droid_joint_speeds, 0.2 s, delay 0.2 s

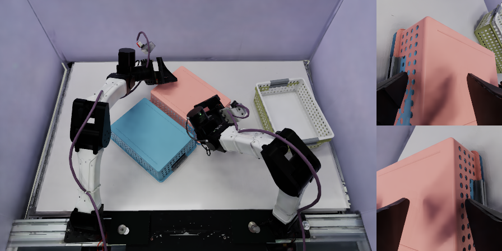R joints 41 104 60 -1 56 83, 405 -98 113, 85 -34 -39, -52 -57 -64, 84. L joints -10 137 107 0 46 -22, 565 72 120, 48 -81 -34, -50 -57 65, 85. Camera -156 8 963, 51 -1 -86, -2 -100 1

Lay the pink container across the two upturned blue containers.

[0.01, 0.13, 0.26, -0.05, -0.05, 0.09, 0.02, -0.10, -0.13, -0.20, 0.09, 0.02, -0.07, 0.00]
